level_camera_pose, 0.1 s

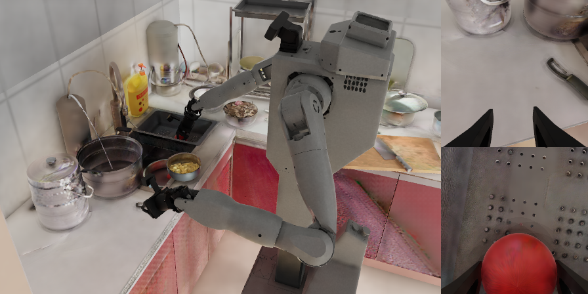R -205 1278 1953, -38 92 7, 21 1 98, 67. L -256 1061 1186, -65 58 48, 60 1 80, 37. Camera 1434, 0 56 83, 100 0 0
R449820738462592507521501598067 L436765547435558548560501580037

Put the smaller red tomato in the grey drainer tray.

R448820738461592507521501598080 L436765546435558548560501580038
